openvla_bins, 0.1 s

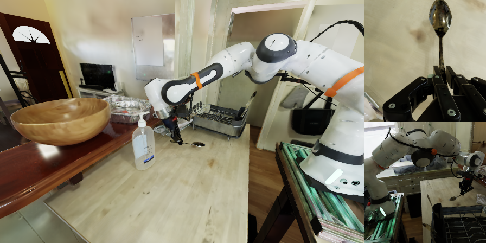R -11 110 718, 38 84 39, -3 43 -90, 14. Camera 464, 4 -90 -43

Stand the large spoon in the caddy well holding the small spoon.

128 128 128 128 128 128 0
